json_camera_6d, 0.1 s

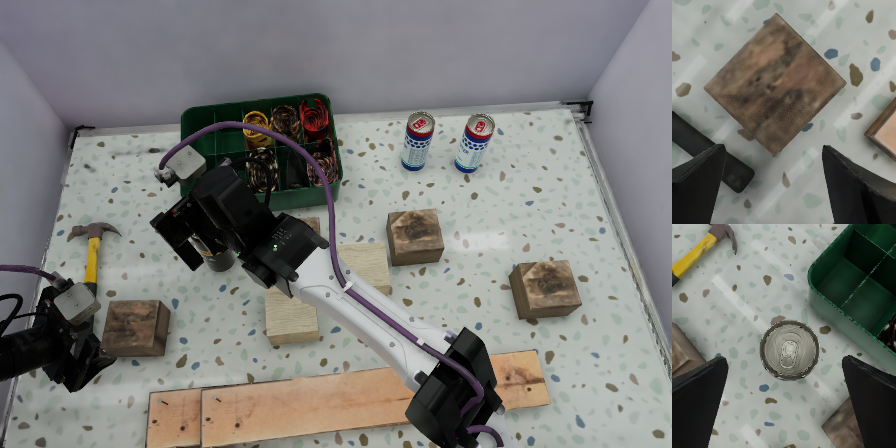R -212 -7 784, -67 -26 70, 64 -68 36, 84. L -379 184 790, 50 -13 85, 72 61 -33, 71. Camera 872, -1 -47 -88
{"right": {"position": [-0.212, -0.007, 0.784], "rotation": [-0.380, -0.686, -0.621, 0.638, -0.680, 0.361], "gripper": 0.084}, "left": {"position": [-0.379, 0.184, 0.790], "rotation": [0.482, -0.778, -0.403, 0.716, 0.615, -0.330], "gripper": 0.071}}

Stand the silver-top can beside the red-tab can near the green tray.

{"right": {"position": [-0.210, -0.007, 0.788], "rotation": [-0.382, -0.688, -0.617, 0.640, -0.679, 0.360], "gripper": 0.085}, "left": {"position": [-0.380, 0.184, 0.790], "rotation": [0.486, -0.777, -0.401, 0.718, 0.616, -0.325], "gripper": 0.070}}
